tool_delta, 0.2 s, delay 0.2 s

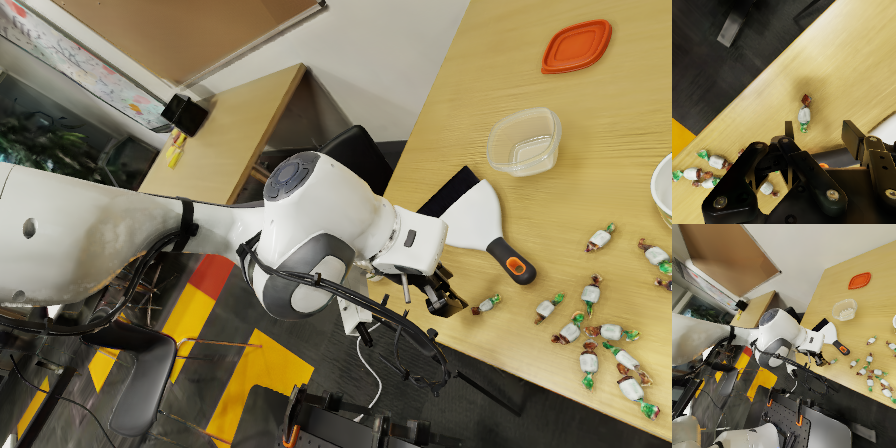R -236 529 280, -1 100 -1, -25 0 97, 53. Camera 629, -54 60 60, 74 67 0

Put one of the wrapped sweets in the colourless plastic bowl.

R487500522500498508499
